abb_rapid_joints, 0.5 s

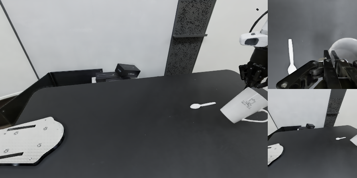R joints -21 20 13 -123 -13 138 -88, 547 -87 158, -7 -7 -99, -100 1 7, 8. Camera 271 448 463, 76 -21 -61, -25 -97 2
MoveAbsJ [-20.9,19.8,13.3,-122.6,-12.6,137.8,-88.0], vmax, fine, tool0;
g_MoveTo 7.8;

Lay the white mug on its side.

MoveAbsJ [-37.8,31.1,23.7,-116.4,12.1,136.5,-115.9], vmax, fine, tool0;
g_MoveTo 0.1;
